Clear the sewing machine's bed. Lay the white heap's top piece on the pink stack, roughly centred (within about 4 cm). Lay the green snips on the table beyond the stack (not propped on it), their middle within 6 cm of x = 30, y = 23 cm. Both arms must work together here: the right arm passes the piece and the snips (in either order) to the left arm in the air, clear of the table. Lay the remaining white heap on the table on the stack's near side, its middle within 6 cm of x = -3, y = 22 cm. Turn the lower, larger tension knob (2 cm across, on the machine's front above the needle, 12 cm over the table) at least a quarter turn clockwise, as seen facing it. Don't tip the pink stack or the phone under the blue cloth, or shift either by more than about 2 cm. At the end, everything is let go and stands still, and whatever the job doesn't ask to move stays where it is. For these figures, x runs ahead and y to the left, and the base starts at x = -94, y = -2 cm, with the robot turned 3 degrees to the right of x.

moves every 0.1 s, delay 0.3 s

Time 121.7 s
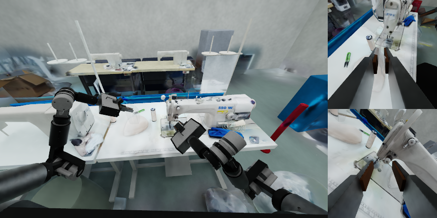C537 R519617361480534592570439537034e594649296 L451605385572557540548501412009e374632316 E500537

R502513518519504486500 L475502543503487496500e512506497
R501510514515503489500e506513483 L480507535502490497500
R501508510511503492500e500517476 L484512528501492497500
R501507504504502496500 L490520517500496498500
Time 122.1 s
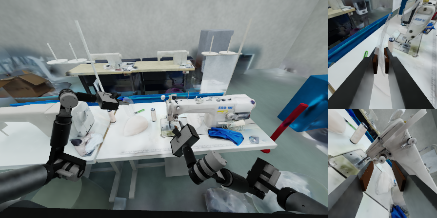C537 R520622369491509599556418512034e602651295 L440605404566551555564501423009e374635314 E500537

R500502500 L495527506
Re494511481 L501525498501500502500
Re493514476 L506521494502500503500e510516485
R501503500 L511516489504500504500e514517485
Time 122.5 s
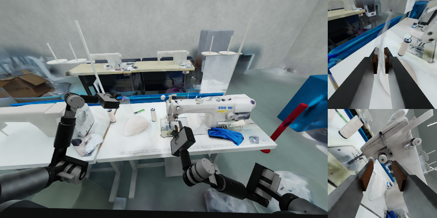C537 R521624371494500600550414503034e603655290 L436613412563549560569500428009e376639311 E500537

L515512485505500504500
Re494509482 L516512484505500505500
Re492511477 L516512484505500505500
L515512485505500505500
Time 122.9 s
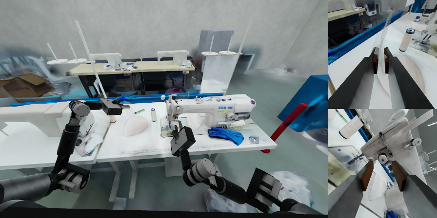C537 R521624371494500600550413503034e602657285 L439621408560549563569508428009e380645304 E500537

L514514486504500504500
L513515487503501504500
Re493507483 L512516488503501504500
Re493507482 L511517489504500503500
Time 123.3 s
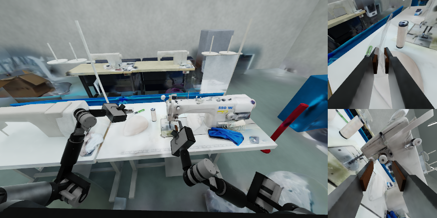C537 R521624371494500600550414503034e600659281 L446626401557548567569518429009e383652297 E500537

L511518488503500503500
L509514490502500503500
L507509493
L504505497
